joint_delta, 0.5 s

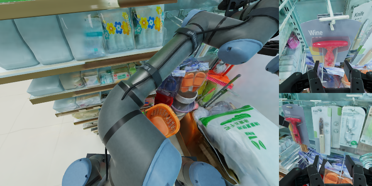R joints -126 -99 -92 -37 153 -46, 550 -557 1335, 77 54 -34, 57 -82 0, 53. L joints -137 -127 -36 -74 130 -46, 594 -300 1345, 75 14 -65, 18 -98 -1, 50. Camera 70 7 1602, 56 2 -83, 3 -100 -1

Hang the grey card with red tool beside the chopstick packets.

R500500500500500500501 L500503497501500499501
